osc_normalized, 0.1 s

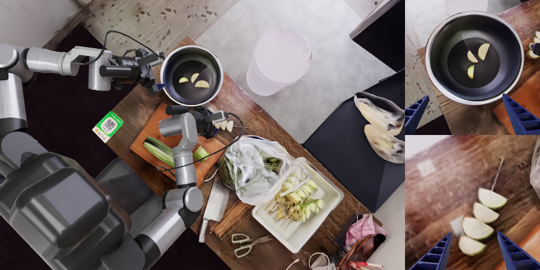R 501 -98 48, 50 -29 -82, -52 -86 -1, 61. L 477 179 204, 55 -28 -79, -46 -89 0, 102. Camera 367 -153 1325, 4 4 -100, 70 -72 0

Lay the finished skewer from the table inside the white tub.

[0.025, -0.042, -0.025, -0.003, 0.012, 0.003, -0.41, 0.000, 0.000, 0.000, 0.000, 0.000, 0.000, -1.00]
